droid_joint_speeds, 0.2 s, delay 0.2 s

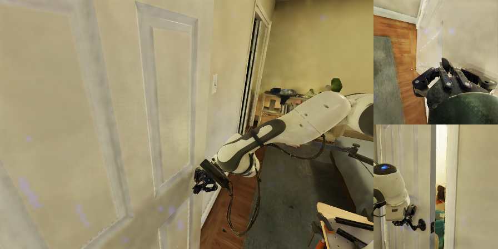R joints -3 28 12 -113 52 168 50, 717 88 134, 49 31 -81, 87 -13 47, 22. Camera 475 636 738, 44 -81 -40, -88 -48 0

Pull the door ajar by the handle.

[0.01, 0.00, -0.01, 0.00, -0.02, 0.00, 0.02, 1.00]
